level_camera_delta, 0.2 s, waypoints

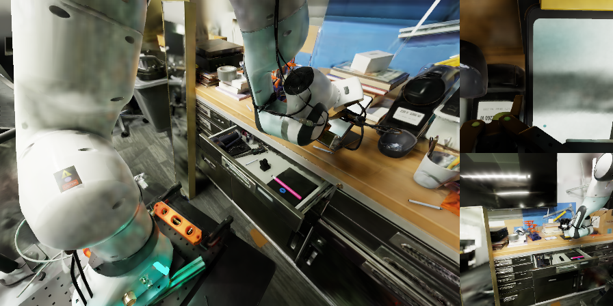R 388 337 574, 71 55 44, -53 0 85, 84. Camera 429, -2 65 76, 100 3 0

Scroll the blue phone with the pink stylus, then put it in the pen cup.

R470480480500500499501
